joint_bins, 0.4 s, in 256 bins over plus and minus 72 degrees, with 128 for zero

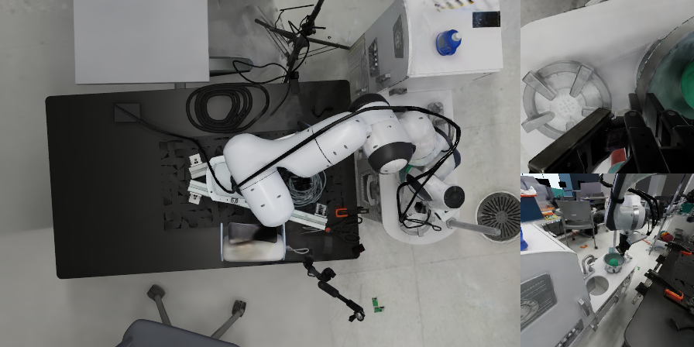R joints 28 68 -33 -99 64 147 -34, 588 -73 120, 0 -1 -100, 18 98 -1, 11. Camera -58 22 2029, 5 0 -100, 100 -3 5

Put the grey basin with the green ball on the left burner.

128 128 128 128 128 128 128 0
